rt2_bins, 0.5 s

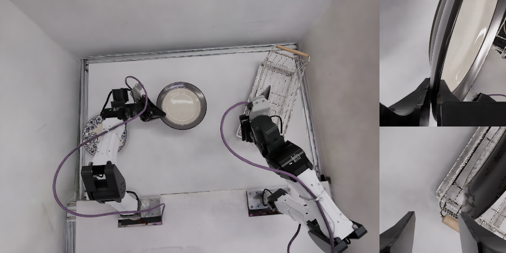R 316 -172 289, 69 5 -72, 17 -98 8, 41. L 415 162 155, 25 -76 -60, 22 -56 80, 6. Camera 194 55 1031, 17 -1 -98, -7 -100 0

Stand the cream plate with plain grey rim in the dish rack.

0 118 176 125 69 112 184 131 105 121 180 137 119 142 255
